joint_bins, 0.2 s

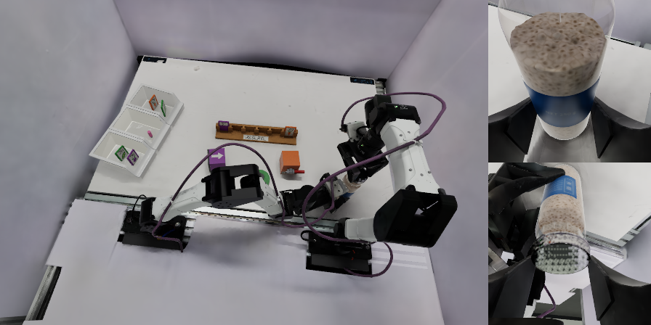R joints -1 77 71 -83 0 -26, 183 -324 173, 0 0 -100, 42 -91 0, 58. L joints -78 146 85 61 -16 1, 179 -317 45, 47 -88 -2, -88 -47 -1, 59. Camera -198 5 891, 47 3 -88, 11 -99 2

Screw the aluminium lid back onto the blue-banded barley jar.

128 129 127 130 128 128 51 128 128 128 128 128 128 57
